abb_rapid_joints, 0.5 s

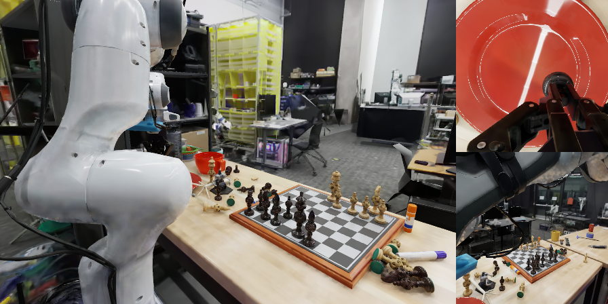R joints 45 15 13 -109 -5 125 33, 331 512 104, -2 -2 -100, -46 89 -1, 14. Camera -99 -388 398, 64 72 -25, 75 -66 0
MoveAbsJ [44.5,15.4,13.4,-109.5,-4.5,124.6,32.7], vmax, fine, tool0;
g_MoveTo 13.9;

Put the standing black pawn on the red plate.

MoveAbsJ [45.3,20.7,12.5,-112.6,-6.9,134.2,34.4], vmax, fine, tool0;
g_MoveTo 0.0;
